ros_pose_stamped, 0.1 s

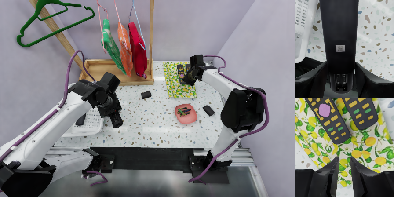R 502 -244 83, 55 -14 -83, -50 -85 -19, 19. L 232 208 167, 25 12 -96, 45 -89 0, 50. Camera 29 26 703, 47 0 -88, 1 -100 0
right_pose: {position: {x: 0.5019, y: -0.2438, z: 0.0828}, orientation: {x: -0.915, y: 0.275, z: -0.294, w: 0.014}}
right_gripper: {position: 0.0190}
left_pose: {position: {x: 0.2321, y: 0.2084, z: 0.1670}, orientation: {x: -0.963, y: -0.229, z: -0.138, w: 0.032}}
left_gripper: {position: 0.0505}

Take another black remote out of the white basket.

right_pose: {position: {x: 0.4764, y: -0.2407, z: 0.0859}, orientation: {x: -0.904, y: 0.329, z: -0.273, w: 0.000}}
right_gripper: {position: 0.0187}
left_pose: {position: {x: 0.2271, y: 0.1817, z: 0.1663}, orientation: {x: -0.949, y: -0.280, z: -0.139, w: 0.047}}
left_gripper: {position: 0.0087}
